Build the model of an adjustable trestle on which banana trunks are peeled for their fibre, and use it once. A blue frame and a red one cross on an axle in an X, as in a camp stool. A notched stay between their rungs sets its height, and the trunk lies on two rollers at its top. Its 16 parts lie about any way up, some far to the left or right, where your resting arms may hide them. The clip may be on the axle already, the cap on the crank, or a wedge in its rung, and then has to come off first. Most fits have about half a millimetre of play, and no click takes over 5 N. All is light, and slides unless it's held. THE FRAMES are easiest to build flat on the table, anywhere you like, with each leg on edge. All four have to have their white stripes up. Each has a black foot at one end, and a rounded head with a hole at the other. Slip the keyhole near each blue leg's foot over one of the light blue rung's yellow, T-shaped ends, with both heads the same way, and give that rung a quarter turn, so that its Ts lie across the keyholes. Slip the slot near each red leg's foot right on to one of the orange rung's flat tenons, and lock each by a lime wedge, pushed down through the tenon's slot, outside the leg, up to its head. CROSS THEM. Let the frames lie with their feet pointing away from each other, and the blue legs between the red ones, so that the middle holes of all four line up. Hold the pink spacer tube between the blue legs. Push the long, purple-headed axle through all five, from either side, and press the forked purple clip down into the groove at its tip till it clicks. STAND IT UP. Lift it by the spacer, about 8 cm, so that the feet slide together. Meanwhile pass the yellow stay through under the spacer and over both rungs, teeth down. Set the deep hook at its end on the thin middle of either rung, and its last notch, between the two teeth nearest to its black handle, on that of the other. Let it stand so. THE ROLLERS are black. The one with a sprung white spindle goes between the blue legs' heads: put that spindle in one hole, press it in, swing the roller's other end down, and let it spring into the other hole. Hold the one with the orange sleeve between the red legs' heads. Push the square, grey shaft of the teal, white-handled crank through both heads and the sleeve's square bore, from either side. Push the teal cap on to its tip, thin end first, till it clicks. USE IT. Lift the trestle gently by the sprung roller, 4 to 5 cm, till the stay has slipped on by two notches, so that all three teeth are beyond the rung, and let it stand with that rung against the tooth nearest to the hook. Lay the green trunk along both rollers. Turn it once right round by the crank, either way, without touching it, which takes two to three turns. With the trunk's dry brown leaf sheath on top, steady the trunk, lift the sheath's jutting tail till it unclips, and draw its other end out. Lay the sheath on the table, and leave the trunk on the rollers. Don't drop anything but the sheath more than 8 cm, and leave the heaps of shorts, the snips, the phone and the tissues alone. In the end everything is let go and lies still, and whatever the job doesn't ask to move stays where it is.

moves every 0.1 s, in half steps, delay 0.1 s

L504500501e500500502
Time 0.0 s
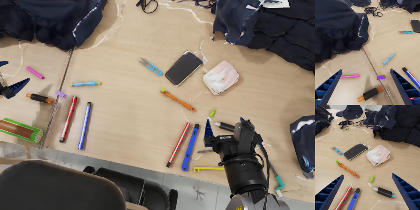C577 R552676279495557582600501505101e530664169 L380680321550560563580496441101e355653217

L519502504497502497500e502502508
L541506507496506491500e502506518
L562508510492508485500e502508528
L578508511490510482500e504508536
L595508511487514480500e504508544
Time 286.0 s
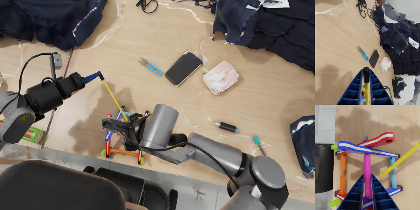C577 R471706272458591508520500598013e557641235 L447690322567545559556417498013e362661227

hold
L504498499
hold
hold
hold
hold
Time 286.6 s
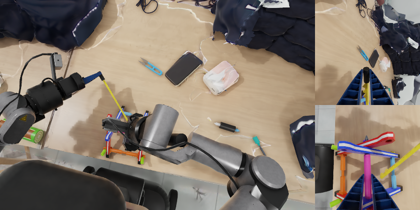C577 R471706272458591508520500598013e557641235 L447690322568544559556417498013e362660228

hold
L508508498500506498490
L518518498497512497490
L516526500496516501490
L513520501496514501490
L513518501496514501490
L514520499496516501490
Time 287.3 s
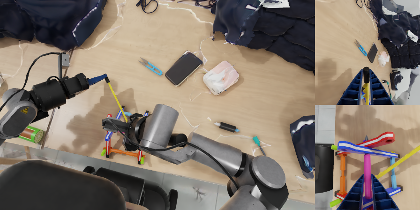C577 R471706272458591508520500598013e557641235 L453695321576544549553415495013e361659235

L516522500496516499490
L513520501496512499490
L514516499496514501490
L519516494496516501490
L521514495494516499490
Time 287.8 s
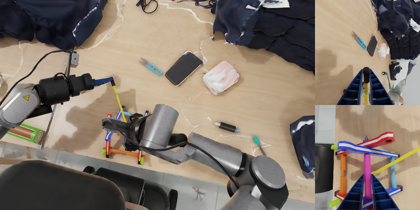C577 R471706272458591508520500598013e557641235 L457699319582545536551414491013e363658242

L519512495494514499490
L521510495496514499490
L523514493496516499490
L525514492494516499490
L521510495496512499490
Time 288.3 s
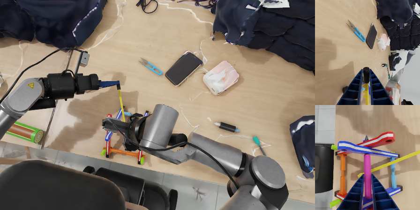C577 R471706272458591508520500598013e557641235 L463703317586546521549414489013e368659249

L521510495496514499490
L522514491494516499490
L525512492494516499490
L521510493494512499490
L519510492494512499490
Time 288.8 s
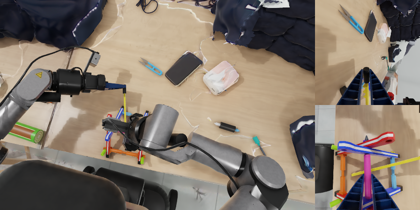C577 R471706272458591508520500598013e557641235 L468706315588546509547413487013e373660255

L517512486494512499490
L517512486494512499490
L518512488494510499490
L516510490494508501490
L514510489496508501490
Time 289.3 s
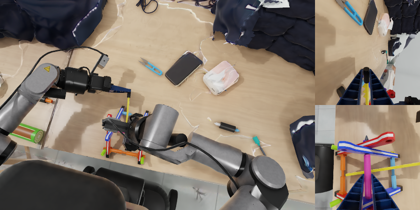C577 R471706272458591508520500598013e557641235 L472709311589546498546412488013e379660260

L512510491496508501490
L510508491496508499490
L511506493496508499490
L509506494496506501490
L507504496
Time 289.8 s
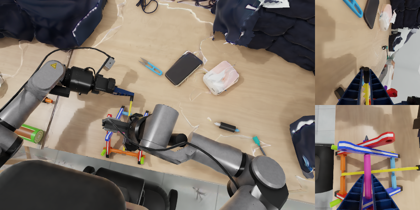C577 R471706272458591508520500598013e557641235 L475712308588546489545412488013e383660263

L505504495498504500490
L504506493
L505504495498502500490
L503504493498502500490
L503504493498504500490
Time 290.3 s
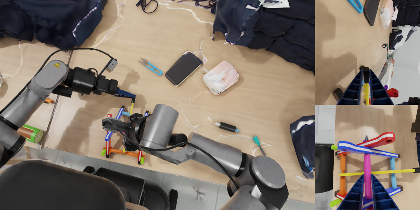C577 R471706272458591508520500598013e557641235 L476713306588546487545411489013e385660264

L503504493
L505504495498502500490
L505504495496502501490
L504504493496504501490
L503504495
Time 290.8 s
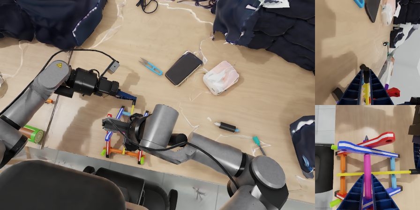C577 R471706272458591508520500598013e557641235 L477715304587547483546412490013e386660265

L503504495498504500490
L503504495
hold
hold
hold
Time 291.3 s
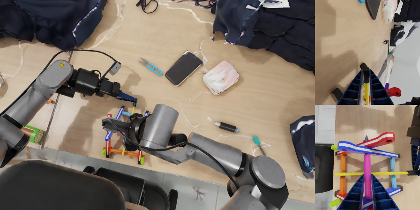C577 R471706272458591508520500598013e557641235 L477715303586547481546412490013e388660265

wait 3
L500500500501500498490
L500502500506500499490
L500506500
L498508500
L498510500
L498508500
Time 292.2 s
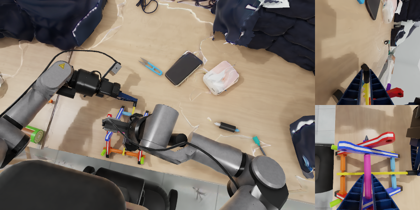C577 R471706272458591508520500598013e557641235 L477716303587547482545412488013e388661265

L500506500
L500506500
L500504502
hold
hold
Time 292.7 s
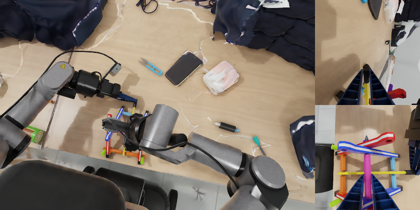C577 R471706272458591508520500598013e557641235 L477718303587547482545412488013e388661265

hold
hold
L500500500500500500514
L500500500500500500510
L500500500500500500507
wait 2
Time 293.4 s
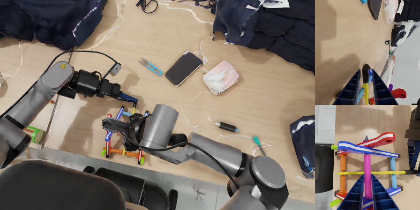C577 R471706272458591508520500598013e557641235 L477718303587547482545412488023e388661265

hold
L492492502
R500502500 L484486504
L477484505
R500504500 L475486506
L477488505
Re501492506 L479490505
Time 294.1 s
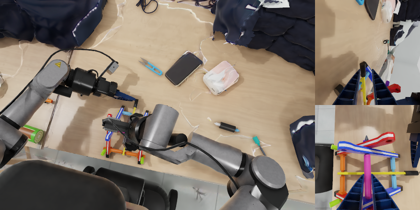C577 R471706272458591508520500598013e557641235 L474714304587546482544411488023e386660265

Re502490508 L482494504
R504504499 L488492503
R502504500 L490488502
L490488502
L488490503
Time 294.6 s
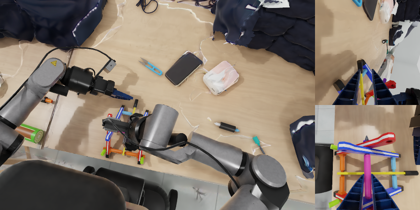C577 R471707272458591508520500598013e557640236 L473711304587546482544411488023e383659265

L490492502
L490492502
R500502500 L490492502
L490492502
L490492502
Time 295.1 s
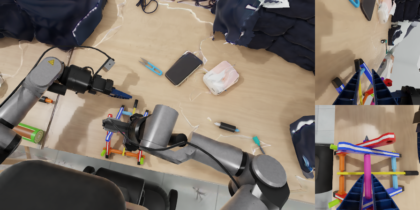C577 R471707272458591508520500598013e557640236 L472709304587546482545411488023e382659265

L490492502
L490492502e483488506
R500502500 L492492502e483488506
L492494502
L494492501
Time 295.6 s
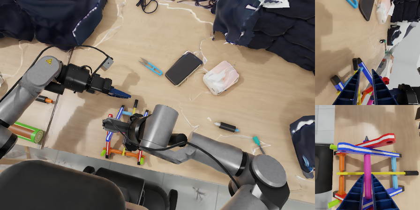C577 R471707272458591508520500598013e557640236 L472707304587546482545411488023e380657265

L492494502
L492496502
L493500504
L493502504
L495502503
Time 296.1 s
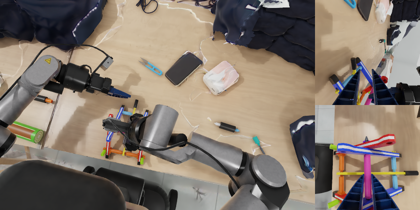C577 R471707272458591508520500598013e557640236 L471706305587546482545411488023e379657265

L494500501
L494500501
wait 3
R500502500500500500514
R500502500500500500513
R500500500500500500510
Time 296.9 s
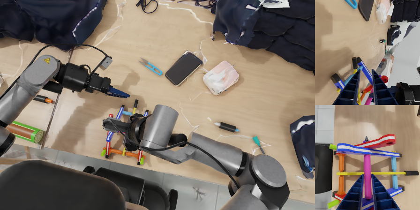C577 R471708272458591508520500598020e557640236 L471706305587547482545412488023e379657265

hold
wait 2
R500470500
R500440500
R501422506
R502424508
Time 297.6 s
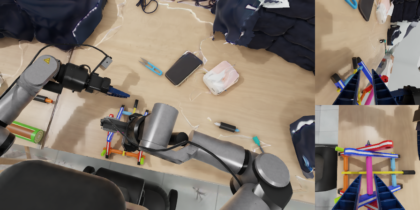C577 R471700271458591507520501598025e558637237 L471706305587547482545412488023e379657265

R502454508e506462519
R501484506e505476511
R504498501
hold
hold
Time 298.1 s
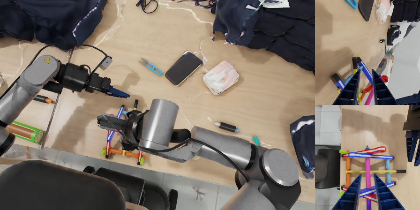C577 R471693272458590508520500598025e559631241 L471706305587547482545412488023e379657265

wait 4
R500460500
R500420500
R500400508502500500523
R500402508502500500523e504416528
R500440508504500499513e506438517
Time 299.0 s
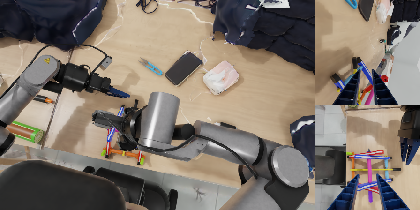C577 R470675271458590506520503598046e559623244 L471706305587547482545412488023e379657265

R504482509
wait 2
Re501502498
R505504503e503504497
R508506508499498502500e504506493
R511508514497498503500e507510488
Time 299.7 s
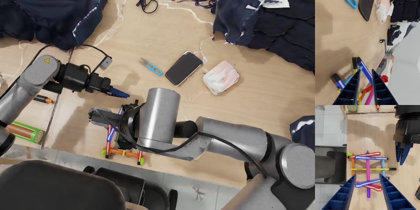C577 R471673273458591507518501598048e560618245 L471706305587547482545412488023e379657265

R516510517495500505500e509512486
R521514518493500506500e512514483
R526518523493500506500e513516478
R531520526494500508500e513518476
R535522527494500510500e516520472
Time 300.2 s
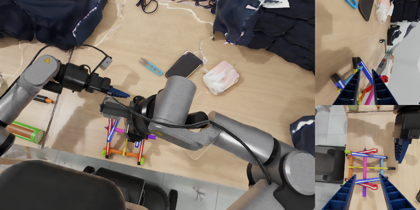C577 R477677277454589502515506599048e563621240 L471706305587547482545412488023e379657265

R541524527496500511500e517520469
R547528526497502513500e517520465
R553532527497504513500e517520465
R560534527497504513500e515518466
R566536526499504513500e514518464
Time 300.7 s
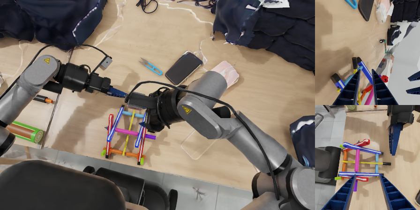C577 R489684284444583499512509599048e567625232 L471706305587547482545412488023e379657265

R573538524503506512500e514516462
R579540521505508511500e515514460
R584542517505508511500e513514460
R590544514506508509500e511512460
R597544510508512506500e513510458
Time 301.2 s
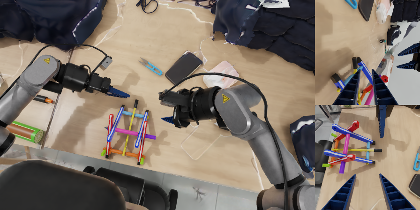C577 R509693289436577506514504599048e571629222 L471706305587547482545412488023e379657265

R602544505512512506500e512508456
R602544499511512504500e511506458
R605544492510512500500e509504461
R606540488512512497500e507502461
R605538484513512495500e508500463
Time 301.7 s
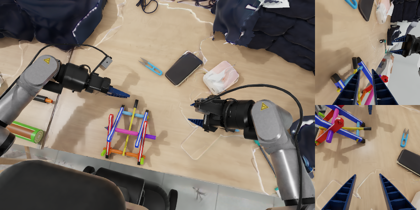C577 R534703289436574520522492597048e573630213 L471706305587547482545412488023e379657265

R602536478513512495500e506500466
R597532475511512493500e505498468
R592528472508510492500e504498472
R584524472508508490500e503498477
R574520475506508490500e503498479
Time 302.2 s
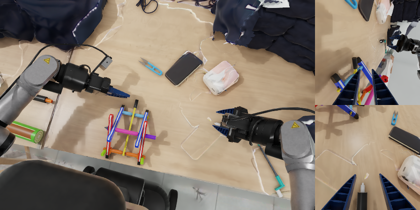C577 R555710284442575532527481594048e574630206 L471706305587547482545412488023e379657265

R562516477506506492500e502498483
R551512480505506495500e503498485
R539508483503506495500e502498489
R524504490e501498494
R511502495e500500498
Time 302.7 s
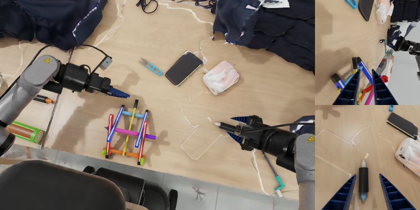C577 R568713279447576538529475592048e575629202 L471706305587547482545412488023e379657265

R504502499
hold
hold
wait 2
R498512500500500500490
R496524501500500500490
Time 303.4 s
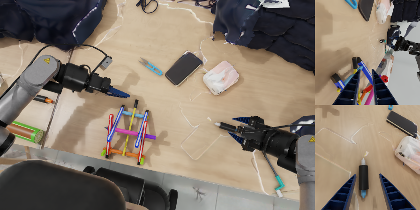C577 R569714279448576538530475592044e575630202 L471706305587547482545412488023e379657265

R495528503500500500494
R497530503
R497520503
R498520500
R500526502
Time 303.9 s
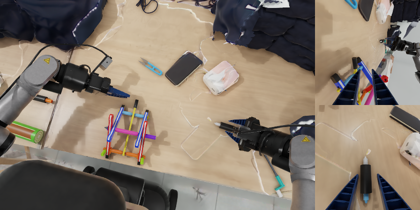C577 R568720279448576538530474592039e573634204 L471706305587547482545412488023e379657265

R498528500
R498518500
R500512500
R500508500500498500488
R498504500500498500488
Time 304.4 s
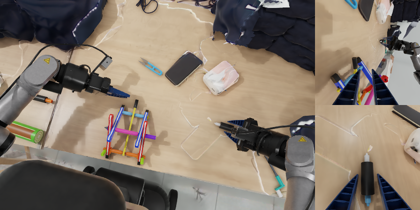C577 R568725279448576538529474592034e571637206 L471706305587547482545412488023e379657265

R499500502500500500466
R498500500500500500472
R498502500500500500474
R500502500500500500474
R500500500500500500474
R500454500
R500408500
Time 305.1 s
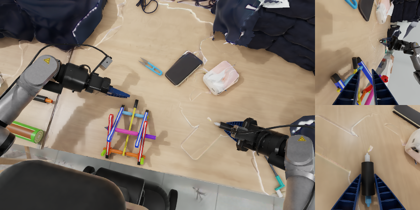C577 R567722279447576537530475592027e572634205 L471706305587547482545412488023e379657265

R506384501
R503386497
R502388500
R502388500
R502432500
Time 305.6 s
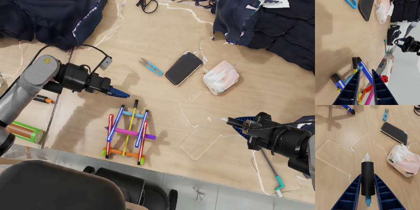C577 R568693279447576538530475592027e578618197 L471706305587547482545412488023e379657265

R501480498
R497500497
hold
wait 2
R496498501e500498500
R486496503499500502490e501502504
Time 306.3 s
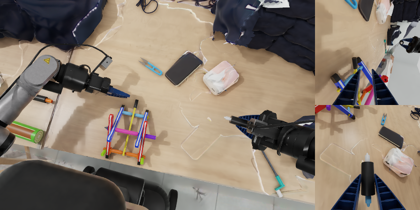C577 R568690279448576538529474592027e579613196 L471706305587547482545412488023e379657265

R471496507495500505490e500506508
R454494513494496510490e499510513
R438490516494494512490e498512517
R426488517493494512490e498514519
R413486516491494512490e497516521
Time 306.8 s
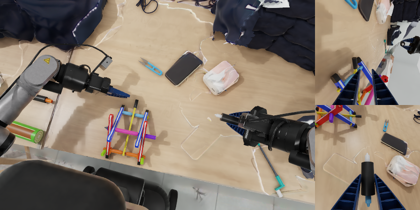C577 R556689282441574532530483594027e579615200 L471706305587547482545412488023e379657265

R405482514489492513490e496516526
R398478511486490511490e495516532
R393474508486488509490e494516536
R390468505485486508490e493516539
R389466501485486506490e492516543
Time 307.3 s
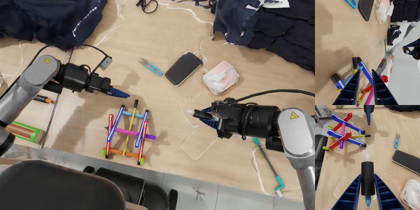C577 R530683283432572517524500597027e577619207 L471706305587547482545412488023e379657265

R388464497486486503490e490512545
R391464488485486499490e489510548
R395464483487486495490e485506551
R401464480488486493490e484504553
R408466476489488490490e482500555
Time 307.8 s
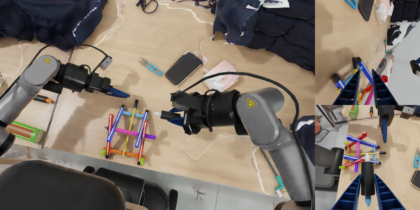C577 R504675280433574499515515598027e574621220 L471706305587547482545412488023e379657265

R416466472493488487490e480496554
R425468470496490484490e478494554
R432472471498492482490e476490555
R439474469500492482490e474486555
R448476469504494481490e471484554
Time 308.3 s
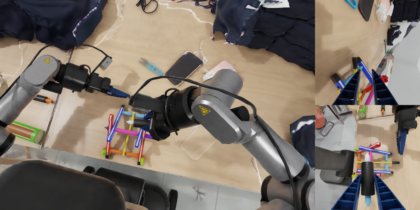C577 R485668272445583491513519597027e568620233 L471706305587547482545412488023e379657265

R454480472506496480490e471482550
R459482473508496482490e470480548
R465484475509498484490e471478544
R472486478509500484490e472478539
R477488483511500485490e473478535
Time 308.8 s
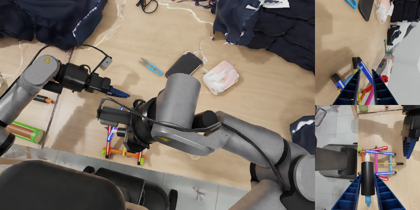C577 R476664266460591496517512598027e562615244 L471706305587547482545412488023e379657265

R480488484511498487490e476478530
R485492487510500489490e479482525
R488494491508500492490e482484519
R492494492507500494490e487488513
R494496493507500496490e490490511
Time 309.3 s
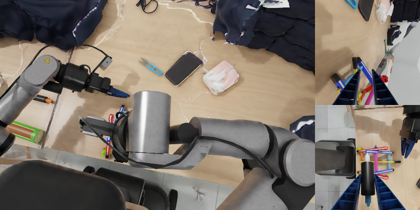C577 R473661263467594504520503598027e557611250 L471706305587547482545412488023e379657265

R495498497e493494506
Re495498505
hold
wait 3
R499514504e500508500
R499552513500502500490e501532494
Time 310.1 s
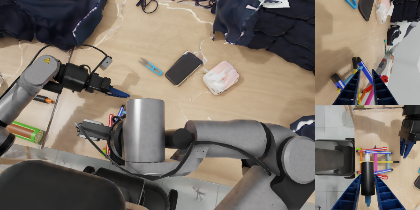C577 R472662263468595507519500598027e556613250 L471706305587547482545412488023e379657265

R499598513496504501490e505560485
R500630500494504499490e505578476
R503638485496500499490e505580470
R503622470e505568468
R503582470496498499490e502546475
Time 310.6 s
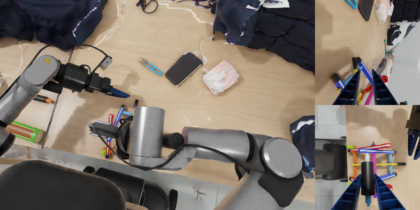C577 R472691264468595508521499598027e556625246 L471706305587547482545412488023e379657265

R500534482e500520490
R497508495
R498502499
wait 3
L494500501502500500500e495500497
L476496503510502498500e482496492
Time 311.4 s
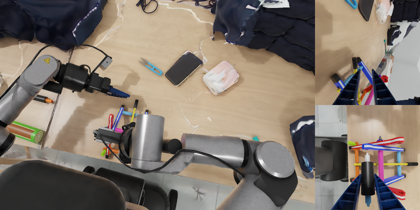C577 R472695262469595506520500598027e557630244 L470706305587547482545412488023e377656264

L452492505521506495500e464490486
L429490504530508495500e448484477
L414486500536510498500e438478471
L406482495541514499500e433470468
L407478489543518498500e433464468
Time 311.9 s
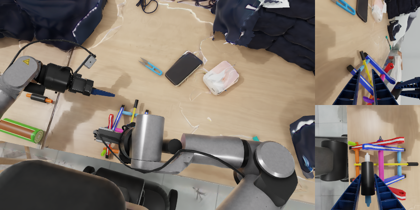C577 R472695262469595506520500598027e557630244 L452702305587547488539418458023e365651259

L410476484541520501500e437458467
L419476478539520501500e443456468
L431476477537522502500e450456471
L445480476531520503500e460462477
L461482480523514501500e471470482
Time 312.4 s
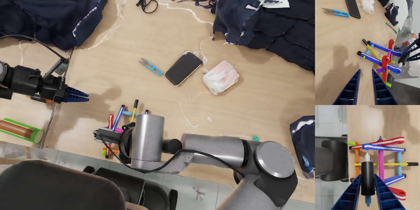C577 R472695262469595506520500598027e557630244 L433696300585552489527440425023e352642252

L476490487513508501500e483480490
L491496496e495492497
hold
hold
hold
